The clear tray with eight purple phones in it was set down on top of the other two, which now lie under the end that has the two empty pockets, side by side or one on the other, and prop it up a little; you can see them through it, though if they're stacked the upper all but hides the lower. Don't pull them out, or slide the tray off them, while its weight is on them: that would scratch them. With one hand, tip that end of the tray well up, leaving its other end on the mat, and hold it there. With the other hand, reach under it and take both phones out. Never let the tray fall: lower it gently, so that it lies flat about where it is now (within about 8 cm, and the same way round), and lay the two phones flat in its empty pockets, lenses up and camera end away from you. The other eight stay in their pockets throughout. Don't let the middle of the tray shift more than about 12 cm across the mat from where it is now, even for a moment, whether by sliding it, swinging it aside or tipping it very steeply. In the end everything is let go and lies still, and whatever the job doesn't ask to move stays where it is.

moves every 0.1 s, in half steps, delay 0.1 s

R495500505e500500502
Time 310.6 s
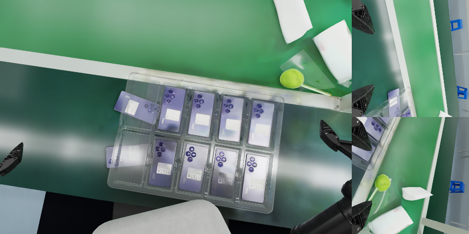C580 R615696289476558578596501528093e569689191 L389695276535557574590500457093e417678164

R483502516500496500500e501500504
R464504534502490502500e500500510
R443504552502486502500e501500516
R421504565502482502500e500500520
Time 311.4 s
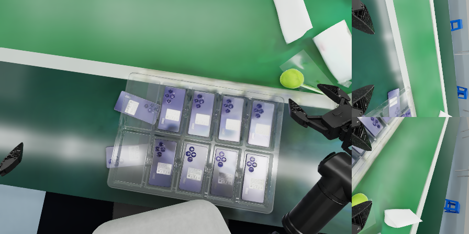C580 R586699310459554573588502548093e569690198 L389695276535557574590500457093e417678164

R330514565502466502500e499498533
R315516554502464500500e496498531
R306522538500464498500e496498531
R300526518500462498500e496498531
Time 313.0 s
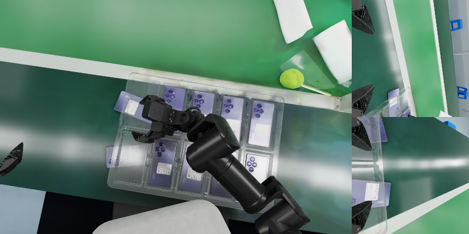C580 R465733288428567516522500598093e567688214 L389695276535557574590500457093e417678164

R476532454499490494500e501498504
R489520474499494496500e501498504
R494506489e501500504
hold
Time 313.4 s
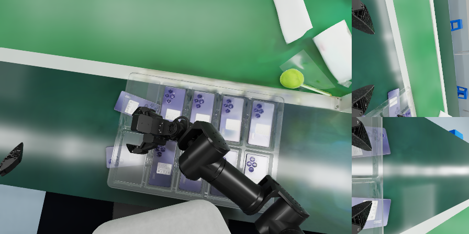C580 R462737282429569512517500599093e567687215 L389695276535557574590500457093e417678164

hold
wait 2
R500512502500500498493
R499524506500500500493
R497528507500500500486
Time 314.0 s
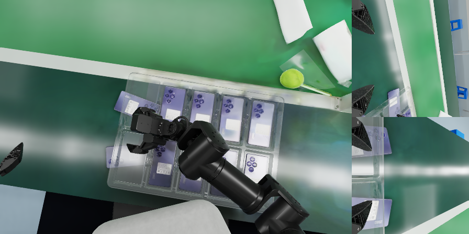C580 R462739282429570512516500599089e566687216 L389695276535557574590500457093e417678164

R495528505500500500486
R491528506500500500486
R491528504500500500486e501496514
R489526504500500500486e502494518
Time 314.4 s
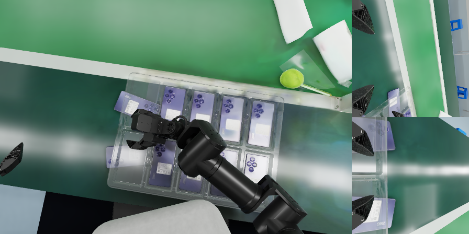C580 R460745283429569512517500599072e565687216 L389695276535557574590500457093e417678164

R491526506500500500486
R488520502500500500486
R484510501500500500486
R486504501500500500486
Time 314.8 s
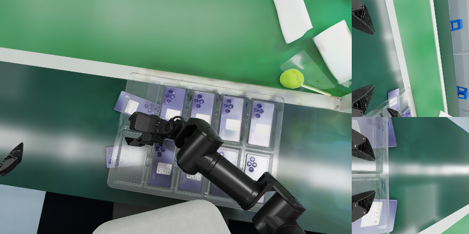C580 R459749284430570512517500598054e565687219 L389695276535557574590500457093e417678164

R488500502500500502486e501494516
R492500502500498502486e505494515
R500500502502498500486
R500500500500500500486
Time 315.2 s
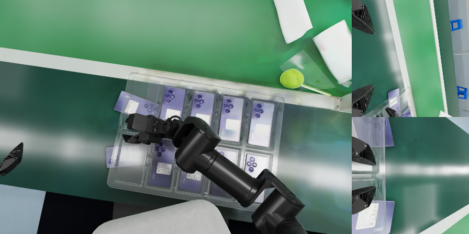C580 R458749285429569512517500599037e564686220 L389695276535557574590500457093e417678164

R498500498500500500486
R498500498500500500486
R497500496500500500486
R497500496500500500486
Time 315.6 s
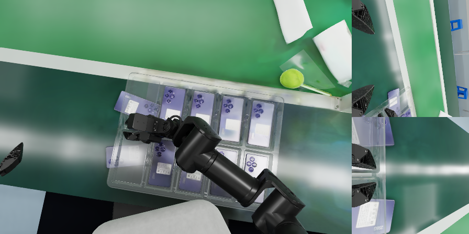C580 R458749285429569512517500599021e565686220 L389695276535557574590500457093e417678164

R497502496500500500488
R497502496500500500490
R498502498500500500492
R500502498500500500492
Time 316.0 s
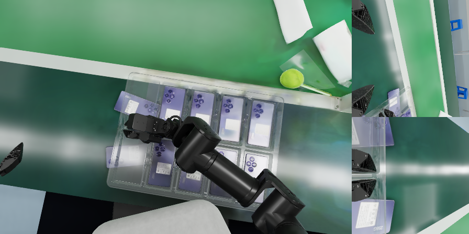C580 R458749285429569513517500599011e564686220 L389695276535557574590500457093e417678164

R500502498500500500495
R500502498500500500495
R496498499
R494494501
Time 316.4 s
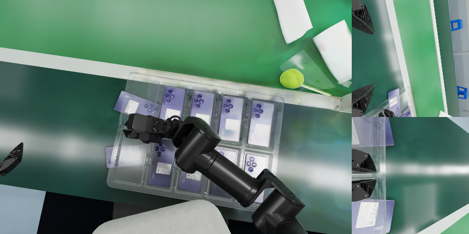C580 R458749285429569513517500599011e564686220 L389695276535557574590500457093e417678164

R492490502500500502490
R493484504
R491478504501498506490e511492516
R491472504501498506490e514492518
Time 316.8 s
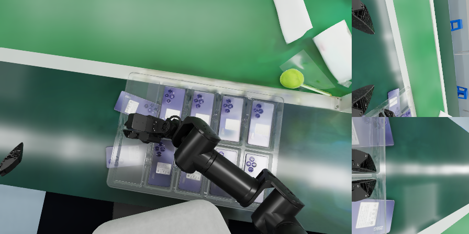C580 R458749284429569512518501598011e565686221 L389695276535557574590500457093e417678164

R491474506
R491478508
R491480508
R491480508
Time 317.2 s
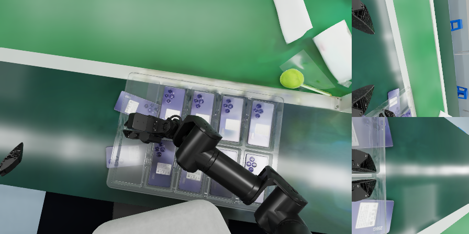C580 R458748284429569512517501599011e566685222 L389695276535557574590500457093e417678164

R491480508
R491484506
R493488504
R492490502
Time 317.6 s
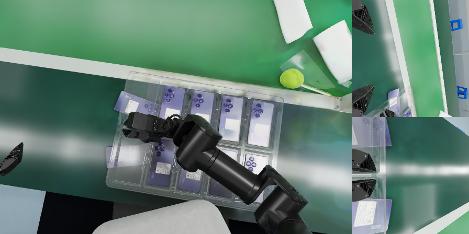C580 R457747285428569512517500599011e566685222 L389695276535557574590500457093e417678164

R494492501
R496496501
R496498501
hold
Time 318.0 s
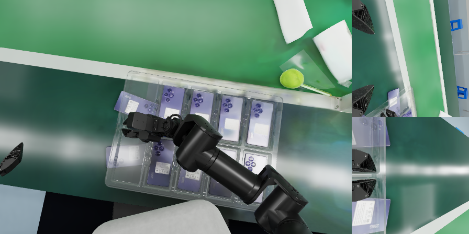C580 R457746285428568512517500599011e566685222 L389695276535557574590500457093e417678164

hold
hold
hold
R502494500500500502490
R502486500
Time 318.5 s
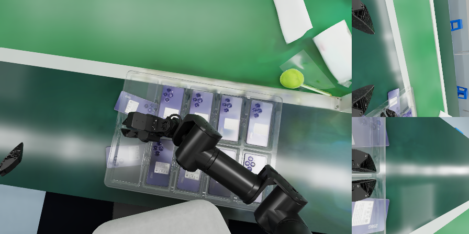C580 R456745285427568512517500599011e566685222 L389695276535557574590500457093e417678164

R504474499501500506490
R505470497500500508490
R507466496500500508490
R507462496502500508490
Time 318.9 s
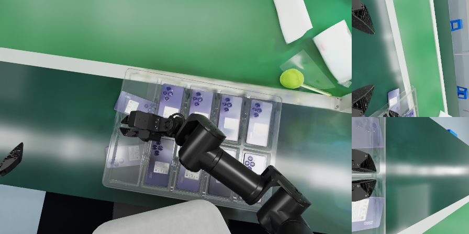C580 R456739286424564513516500599011e569685222 L389695276535557574590500457093e417678164

R509460496502502508490e529494500
R512462498500502508490e529492500
R514464499501500506490
R516462499501500506490
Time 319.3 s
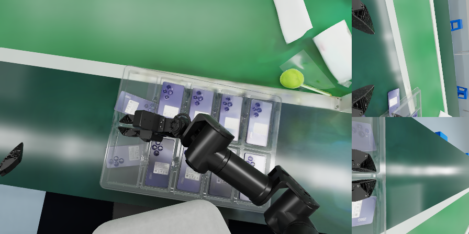C580 R457729285420558514517500599011e573684221 L389695276535557574590500457093e417678164

R516462497501500506490
R516464497500500508490
R516466497500500508490
R518464496502502508490
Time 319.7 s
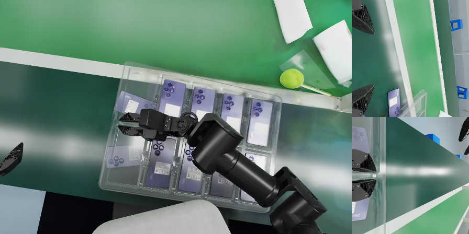C580 R459721285416553514516500599011e576684219 L389695276535557574590500457093e417678164

R518464496501502506490
R518464496499500506490
R518464496500500508490
R520466498502502508490
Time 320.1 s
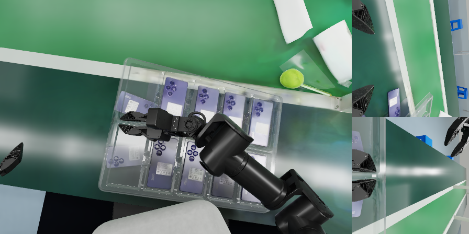C580 R461712285413547514516500599011e579683217 L389695276535557574590500457093e417678164

R520466496502500508490
R520466496500500508490
R522466496500500508490
R522466496501502506490
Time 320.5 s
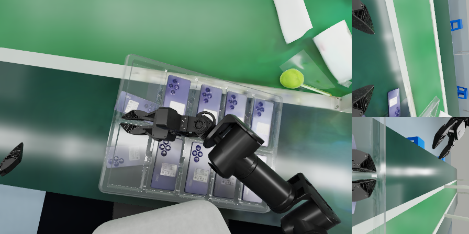C580 R464703284410541515516500599011e583682215 L389695276535557574590500457093e417678164

R522466496501502506490
R522466496500500508490
R522470496500500508490
R520474496501500506490
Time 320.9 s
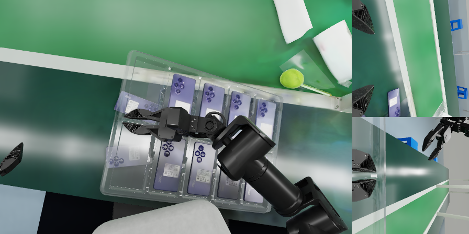C580 R467695284408535516517500599011e585682213 L389695276535557574590500457093e417678164

R518482496
R514488497500500502490
R510498498
R508504498
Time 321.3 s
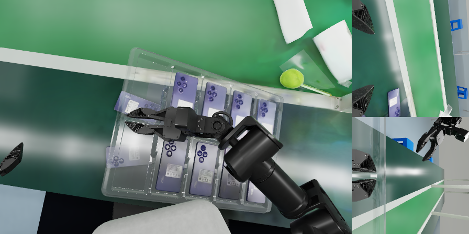C580 R469691283407532516516499599011e587681212 L389695276535557574590500457093e417678164

R506508499
R505508497
R505508497
R506508499
R504508499
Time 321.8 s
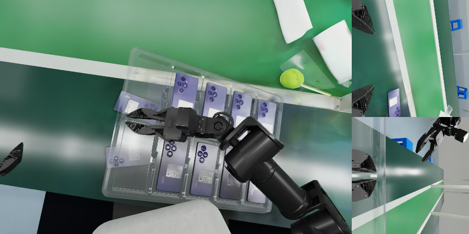C580 R469691283407532516516499599011e587681211 L389695276535557574590500457093e417678164

R502506500
R502506500
R502504500
R502504500
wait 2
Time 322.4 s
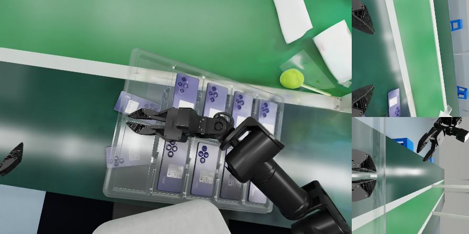C580 R469692283407533516516500599011e588681211 L389695276535557574590500457093e417678165

hold
L505504505500502500500e496500501
L520512516498510502500e489498504
L541524530497520507500e475496509
L566538542498530511500e466494513
L588554543496538511500e457490517
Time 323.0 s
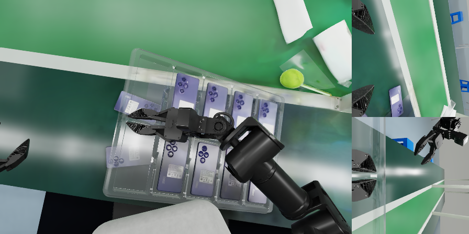C580 R469692283407533516517500599011e588681211 L396699282541559569584505446093e412677166

L607570535492544512500e449488521
L623582522492550512500e446484525
L635592503490554512500e446482525
L638604478488556513500e446480527
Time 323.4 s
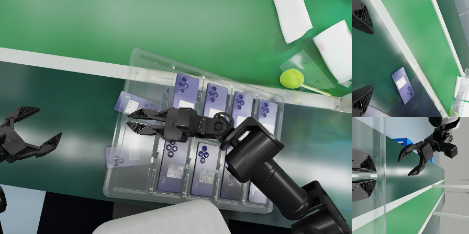C580 R469692283407533516517500599011e588681211 L419715287555567550561509421093e403674171

L637606452488556511500e450478525
L624608426487552509500e453476522
L606600409487550509500e457476521
L588590400485544507500e463478520
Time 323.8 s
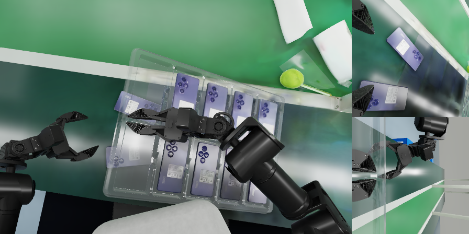C580 R469692283407533516517500599011e588681211 L444735275563574523528506404093e394670175

L566574405487536507500e471480516
L545554421491528504500e478484511
L524532448494518501500e487490507
L508514478498506500500e494496501
